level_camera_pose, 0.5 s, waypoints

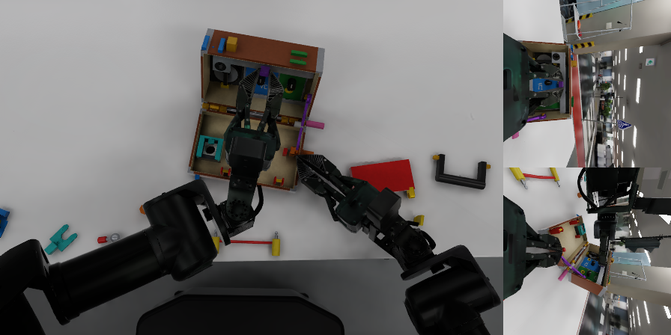R 109 807 156, -67 32 67, 70 -1 71, 0. L 34 715 288, 18 15 97, 98 1 -18, 16. Camera 843, 2 98 17, 100 -2 0
R527702289433532567570499571000 L509679322518515597598501482016

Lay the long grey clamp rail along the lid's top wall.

R528705288433535566570500571000 L508678323517515597598501482000
